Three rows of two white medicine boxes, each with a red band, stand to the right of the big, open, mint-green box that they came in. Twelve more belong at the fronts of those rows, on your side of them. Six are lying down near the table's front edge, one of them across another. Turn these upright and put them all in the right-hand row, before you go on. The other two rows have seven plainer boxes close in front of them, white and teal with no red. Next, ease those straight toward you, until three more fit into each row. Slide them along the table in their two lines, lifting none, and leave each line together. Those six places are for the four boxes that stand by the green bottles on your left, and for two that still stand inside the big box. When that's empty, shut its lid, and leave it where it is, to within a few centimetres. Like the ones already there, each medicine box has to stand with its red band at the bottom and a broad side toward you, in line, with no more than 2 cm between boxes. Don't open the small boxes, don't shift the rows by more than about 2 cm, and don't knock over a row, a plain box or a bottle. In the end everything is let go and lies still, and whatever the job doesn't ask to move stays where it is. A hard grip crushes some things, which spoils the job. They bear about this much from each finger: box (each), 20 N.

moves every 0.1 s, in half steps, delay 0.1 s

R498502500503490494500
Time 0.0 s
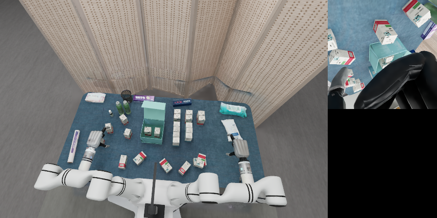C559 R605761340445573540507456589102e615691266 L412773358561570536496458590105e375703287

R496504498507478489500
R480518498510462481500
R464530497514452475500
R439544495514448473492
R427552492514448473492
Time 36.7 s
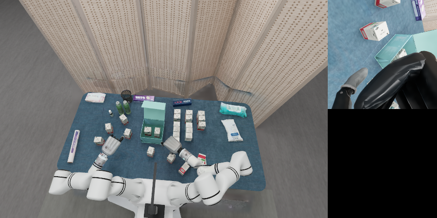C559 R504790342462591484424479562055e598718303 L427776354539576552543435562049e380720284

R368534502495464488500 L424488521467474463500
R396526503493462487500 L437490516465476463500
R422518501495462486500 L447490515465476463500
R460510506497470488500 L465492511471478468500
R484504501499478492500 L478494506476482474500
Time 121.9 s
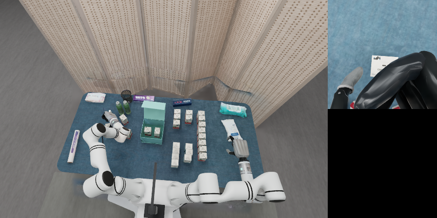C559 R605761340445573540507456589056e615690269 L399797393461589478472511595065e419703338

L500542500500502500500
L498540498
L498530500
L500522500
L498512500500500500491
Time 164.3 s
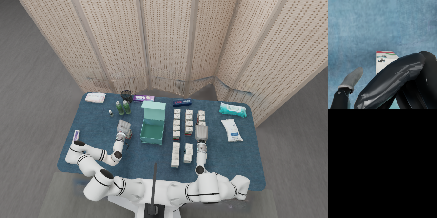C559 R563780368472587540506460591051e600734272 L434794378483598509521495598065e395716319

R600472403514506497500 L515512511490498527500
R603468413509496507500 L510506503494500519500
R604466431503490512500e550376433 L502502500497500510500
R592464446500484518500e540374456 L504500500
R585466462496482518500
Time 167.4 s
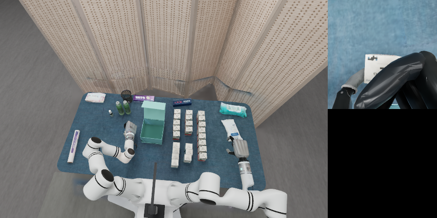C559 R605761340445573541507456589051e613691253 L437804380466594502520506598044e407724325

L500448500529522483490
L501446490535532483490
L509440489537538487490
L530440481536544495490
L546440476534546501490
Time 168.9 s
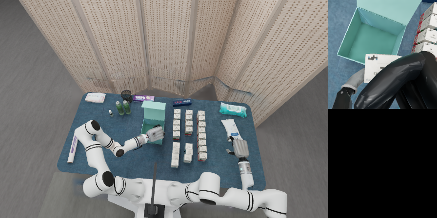C559 R605761340445573541507456589051e613691253 L498774366498591540599497513044e419689337

L615494504485530517490
L619498507499516510490
L630512496498506502490
L631518500
L625534507
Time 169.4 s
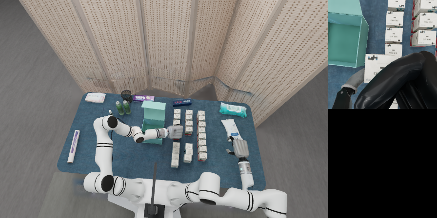C559 R605761340445573541507456589051e613691253 L528775368495594535600505500044e442686339

L621548511
L598576513
L579596511
L543594506
L520580502
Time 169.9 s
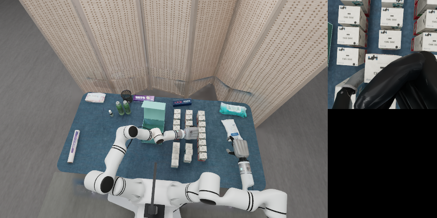C559 R605761340445573541507456589051e613691253 L551794371496594534600505499044e460705336

L506554503
L502538502
L502518500
L502504500
hold
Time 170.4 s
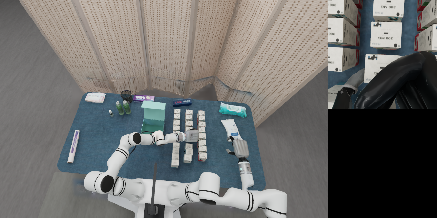C559 R605761340445573541507456589051e613691253 L552802372495594535600505499044e463717332

hold
L505508506
L505520512500500496490
L503522508
L502520502
L504510500500502500529
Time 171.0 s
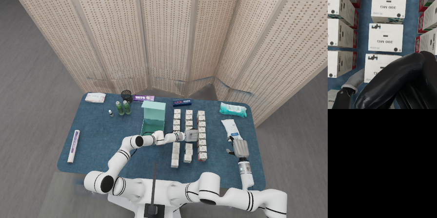C559 R605761340445573541507456589051e613691253 L552806374497594534600503500044e465719330

L502506500502502500529
L502502500502502500514
L502502496500500500506
hold
hold
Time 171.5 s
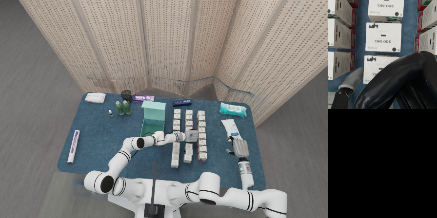C559 R605761340445573541507456589051e613691253 L553807373497594535600503499059e466720329

hold
hold
L498494502
L498484502
L500460502
L502442502
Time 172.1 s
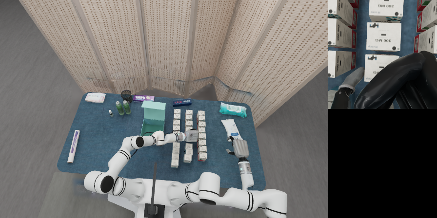C559 R605761340445573541507456589051e613691253 L552803373496593536600505498059e463716332

L487422507
L467412515
L435414532494498499500
L413420542
L398424553504500504500
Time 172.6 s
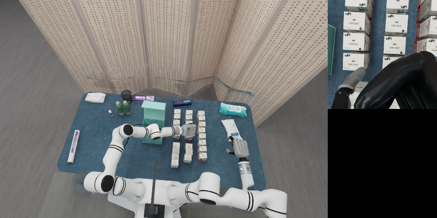C559 R605761340445573541507456589051e613691253 L541784378497595531600503499059e450699339

L402424549504502504500
L406420547504502502496
L406414549508504503500
L412412544506504501500
L416410544508504501500
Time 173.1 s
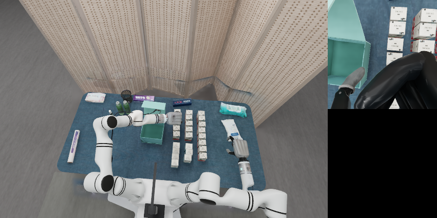C559 R605761340445573541507456589051e613691253 L518766389496595532600504500059e437680339

L416408546506504501500
L418406545506502499500
L418408553508502501500
L418416553506502499500
L413446566510504499500
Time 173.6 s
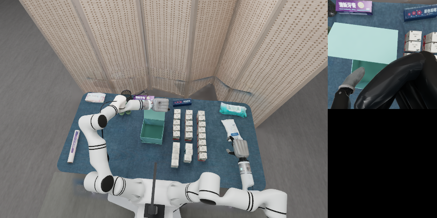C559 R605761340445573541507456589051e613691253 L495741402497594535600504499059e430668334

L408476572510504499500
L430534552508502501500
L462568529508502501500
L489570507
L498546502
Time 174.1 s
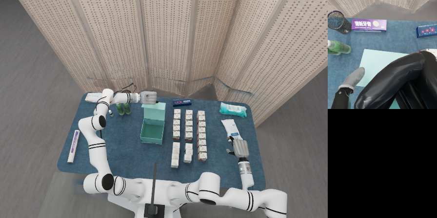C559 R605761340445573541507456589051e613691253 L480746414496591542600505499059e426677337

L506520499
L504506498
L504498502
hold
hold
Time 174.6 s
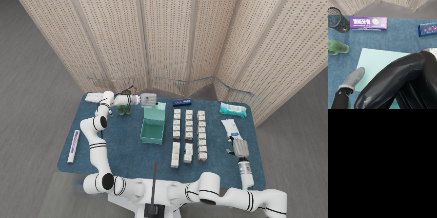C559 R605761340445573541507456589051e613691253 L480750414497591542600504499059e426681338

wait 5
L500512500502500498500
L502524500
L500530498
L500526500
L497514492
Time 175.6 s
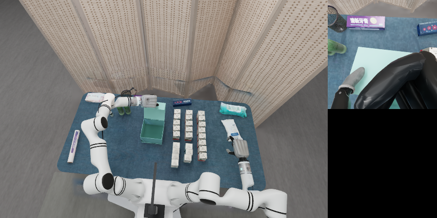C559 R605761340445573541507456589051e613691253 L481754414498590543600503498059e425683339

L494508482502500500500
L491498465504500500500
L488496451504498500500
L486500433504496500500
L485504425504496498500
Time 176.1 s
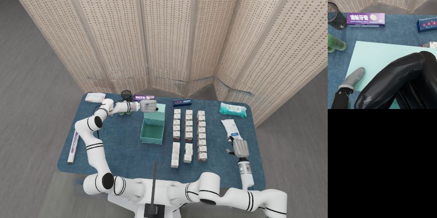C559 R605761340445573541507456589052e613691253 L480756404499588548600503497059e419677335

L485512419504496498500
L485518421504496498500
L485528423502496498500
L485534427504498500500
L486544429504498500500
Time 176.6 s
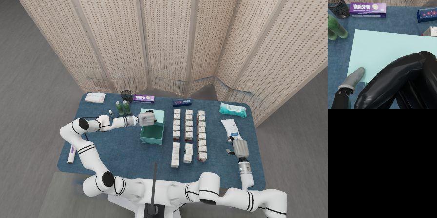C559 R605761340445573541507456589052e613691253 L477760386499585553600502498059e408673329

L486548431504496498500e452544484
L488558435502496498500e455558488
L489564439502496498500
L491568447502496498500
L492572453502496498500
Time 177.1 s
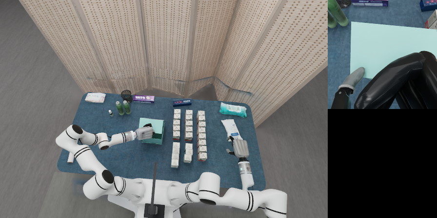C559 R605761340445573541507456589052e613691253 L475774369499581559600501499059e398689326

L492576461504498500500
L493580466504498500500
L496580474506498499500
L496582480506498497500
L497582490506500497500
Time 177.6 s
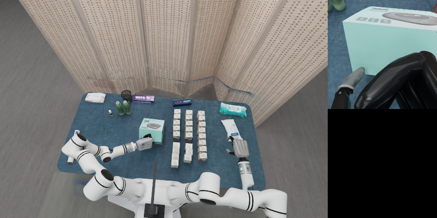C559 R605761340445573541507456589052e613691253 L474794361499577563600501501059e397710323

L500582496506500499500
L500580504508500499500
L503578510508498499500
L503566514506500499500
L503554514504500500500
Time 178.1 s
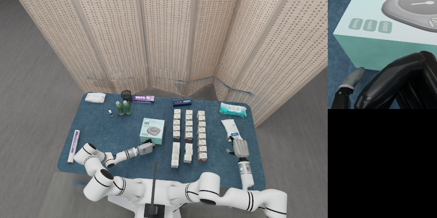C559 R605761340445573541507456589052e613691253 L474814363499574567600500501059e403729319

L503536514
L503526510
L501512506
L498504502
hold
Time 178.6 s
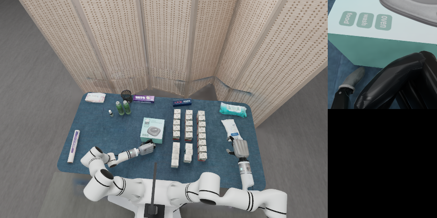C559 R605761340445573541507456589052e613691253 L474820365499573569600500501059e408735317

hold
L497498490
L498494478
L479458472498500500518
L460424475498500500518
L448412484500498500514
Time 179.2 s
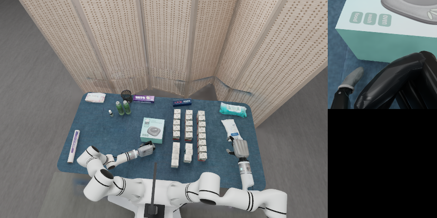C559 R605761340445573541507456589052e613691253 L472814360500573569600500500065e403731317

L452418484500498500508
L465440485500500500505
L475458488
L489480493
L496492498
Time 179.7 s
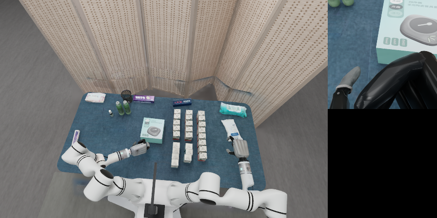C559 R605761340445573541507456589052e613691253 L464798357500573569600500501073e393716317

hold
hold
hold
hold
hold
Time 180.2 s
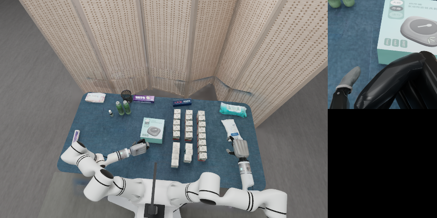C559 R605761340445573541507456589052e613691253 L464798357500573569600500501073e392715317

hold
hold
hold
hold
hold
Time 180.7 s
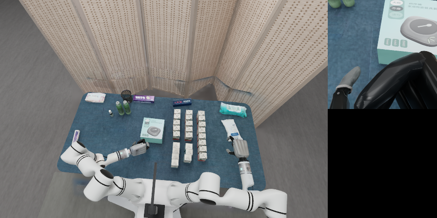C559 R605761340445573541507456589052e613691253 L464798357500572569600500501073e392715317

hold
hold
hold
hold
hold
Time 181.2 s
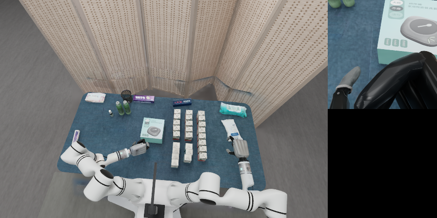C559 R605761340445573541507456589052e613691253 L464798357500573569600500501073e392715317

done
